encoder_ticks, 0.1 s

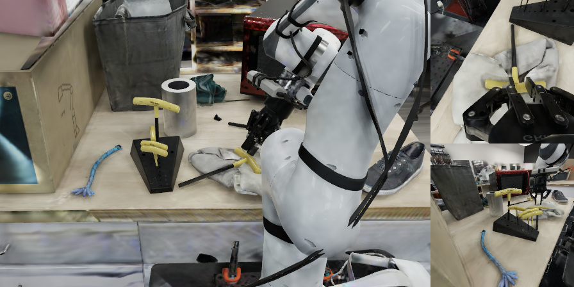R joints 95 -22 -106 -136 12 120 52, 417 38 69, -26 57 -78, 93 37 -4, 27. Camera -546 159 687, 85 -3 -53, -3 -100 0
3132,1799,847,504,2187,3414,2644,27

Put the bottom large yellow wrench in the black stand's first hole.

3135,1824,873,452,2201,3484,2660,27
